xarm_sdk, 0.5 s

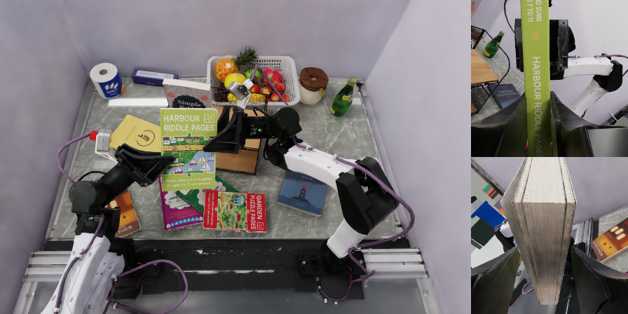R 225 54 348, -16 96 23, 72 27 -64, 61. L 186 149 343, 56 -76 32, -72 -27 63, 23. Camera -185 2 969, 51 -2 -86, -1 -100 2
right.set_servo_cartesian([224.6, 54.1, 348.1, -70.5, -47.6, -5.1])
right.set_gripper_position(580)
left.set_servo_cartesian([186.0, 149.3, 343.4, 63.2, -44.7, 56.1])
left.set_gripper_position(213)

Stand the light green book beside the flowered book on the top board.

right.set_servo_cartesian([222.6, 57.7, 343.1, -71.0, -47.2, -3.5])
right.set_gripper_position(583)
left.set_gripper_position(0)
